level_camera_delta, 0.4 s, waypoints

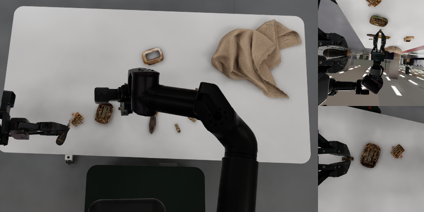R -132 1261 246, -28 96 -3, -7 1 100, 11. L -306 1109 144, 99 12 1, 12 -99 12, 18. Camera 1291, 0 98 20, 100 0 0

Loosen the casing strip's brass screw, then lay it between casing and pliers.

R507511507501501498489 L499497498500500500482
